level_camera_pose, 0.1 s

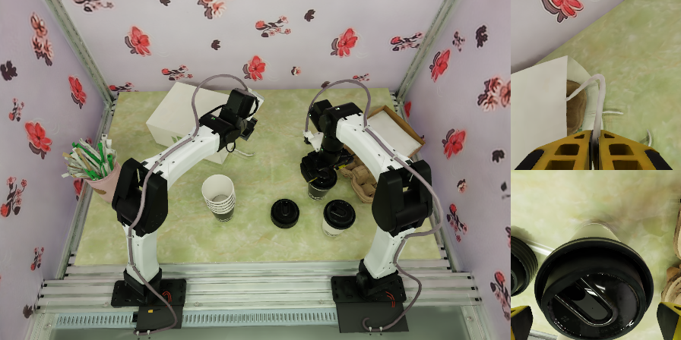R 201 830 484, 1 100 -3, 91 0 42, 85. L -43 770 644, 13 65 75, 84 34 -43, 4. Camera 965, 0 86 51, 100 0 0
R550707371501600497591500542085 L489692411513565575584534457004

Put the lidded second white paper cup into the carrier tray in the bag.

R550709370501600498591500542087 L489694411512567573583533456000
